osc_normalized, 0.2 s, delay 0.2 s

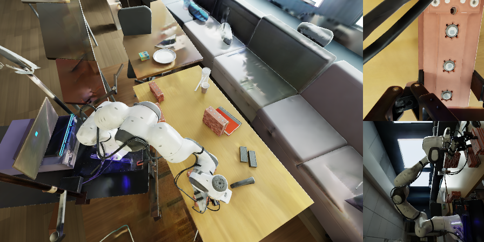R 571 -351 96, 2 0 -100, -20 98 0, 61. Camera 379 -481 1173, 6 53 -84, 100 -10 1

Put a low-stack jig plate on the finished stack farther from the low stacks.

[-0.001, 0.000, -0.004, 0.001, 0.001, 0.009, 0.55]
